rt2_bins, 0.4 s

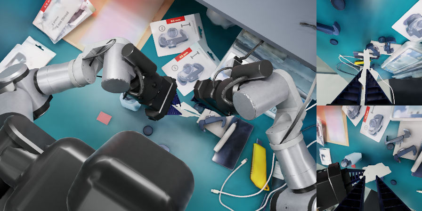R 353 -11 208, -3 44 -90, 8 -89 -44, 26. L 316 20 150, 10 -55 -83, 98 17 0, 9. Camera 87 -59 1286, 18 12 -98, 55 -84 0

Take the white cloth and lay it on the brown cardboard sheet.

0 131 80 96 91 128 113 189 96 158 127 137 99 96 255
